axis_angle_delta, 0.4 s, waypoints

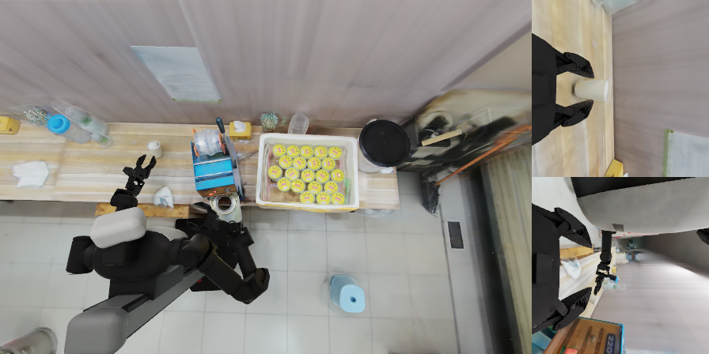R 179 -100 294, 39 92 0, 92 -39 0, 92. L 579 245 106, 94 -16 -31, -17 -99 0, 54. Camera 90 -529 1456, 22 0 -98, -5 -100 -1

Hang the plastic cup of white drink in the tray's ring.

right position: 0.0 0.0 0.0; rotation: 0.36 -0.33 -0.87 0.1
left position: 1.2 -0.1 -3.3; rotation: 0.24 0.94 -0.24 23.3; gripper: 8.8
